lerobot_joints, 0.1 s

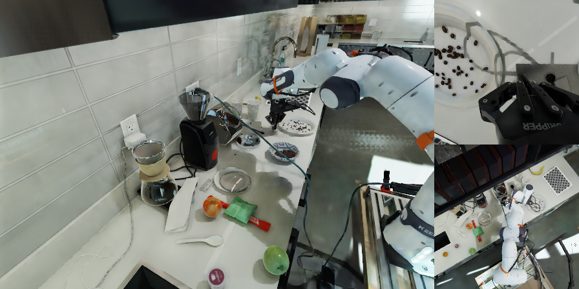R joints -29 62 -25 -64 27 122 -16, 546 -539 26, 1 -1 -100, 64 76 0, 7. Camera 348 574 640, 39 -74 -55, -90 -44 -3
{"j1.pos": -28.9, "j2.pos": 62.5, "j3.pos": -25.2, "j4.pos": -64.4, "j5.pos": 26.6, "j6.pos": 122.2, "j7.pos": -16.0, "grip.pos": 7}

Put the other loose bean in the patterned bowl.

{"j1.pos": -21.7, "j2.pos": 49.3, "j3.pos": -27.7, "j4.pos": -84.6, "j5.pos": 26.7, "j6.pos": 127.3, "j7.pos": -12.8, "grip.pos": 0}
